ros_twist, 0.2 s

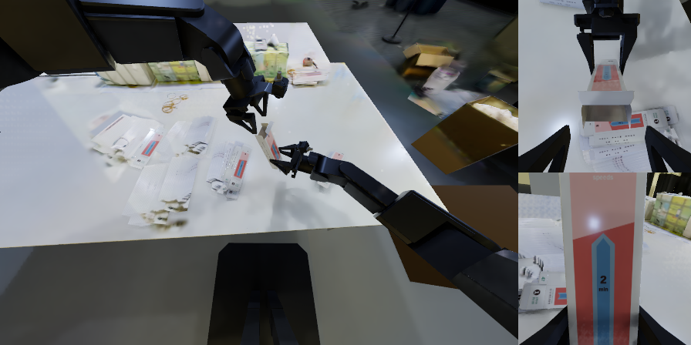R 533 -31 136, 40 91 -9, 91 -39 13, 48. L 536 29 285, -1 -37 -93, -91 39 -14, 63. Base. Camera 217 25 555, 50 0 -86, 0 -100 0

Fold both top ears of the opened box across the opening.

right_twist: {linear: {x: 0.000, y: 0.000, z: 0.000}, angular: {x: 0.00, y: 0.00, z: 0.00}}
right_gripper: {position: 0.035}
left_twist: {linear: {x: 0.000, y: 0.000, z: 0.000}, angular: {x: 0.02, y: 0.01, z: 0.00}}
left_gripper: {position: 0.064}
cmd_vel: {linear: {x: 0.000, y: 0.000}, angular: {z: 0.00}}
